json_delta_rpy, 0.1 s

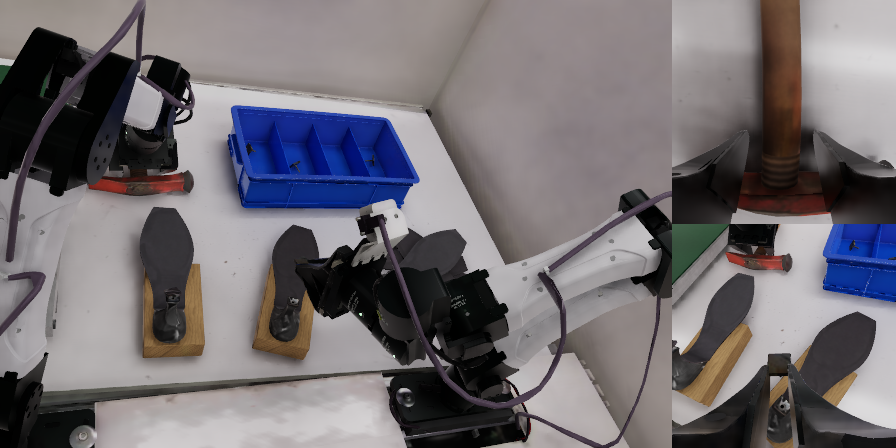R 142 -58 165, 91 38 -18, 37 -92 -8, 15. L 466 143 20, 60 7 -80, 10 -99 -1, 52. Camera -267 192 715, 61 -39 -69, -25 -92 30

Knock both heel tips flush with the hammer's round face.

{"right": {"position": {"x": -1.6, "y": 0.6, "z": -2.3}, "rotation": {"roll": 0.0, "pitch": -0.3, "yaw": -0.2}, "grip": 0.00}, "left": {"grip": 0.60}}
